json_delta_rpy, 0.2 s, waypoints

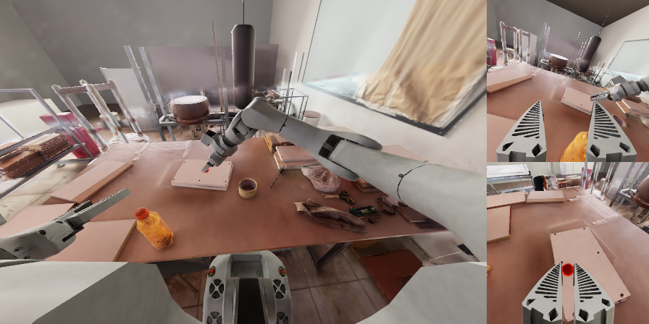R 404 216 113, 21 58 -79, 94 -34 1, 28. L 127 413 243, 94 -1 -35, 10 -94 32, 119. Base. Camera -107 25 566, 78 0 -63, 0 -100 0

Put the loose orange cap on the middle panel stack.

{"right": {"position": {"x": 11.7, "y": 25.8, "z": -2.2}, "rotation": {"roll": 0.0, "pitch": 0.2, "yaw": -1.8}, "grip": 0.00}, "left": {"grip": 1.00}, "base": {"forward": -0.2, "left": 0.0, "turn_left": 0.0}}
